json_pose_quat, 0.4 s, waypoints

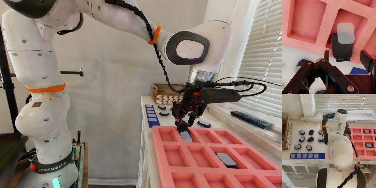R 479 -173 69, -1 14 -99, -100 4 1, 62. Camera 150 -474 286, 39 89 -26, 92 -38 7
{"arm": {"position": [0.479, -0.173, 0.069], "rotation": [0.048, -0.689, 0.721, 0.055], "gripper": 0.062}}

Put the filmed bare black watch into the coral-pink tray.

{"arm": {"position": [0.481, -0.171, 0.048], "rotation": [0.053, -0.690, 0.721, 0.047], "gripper": 0.061}}
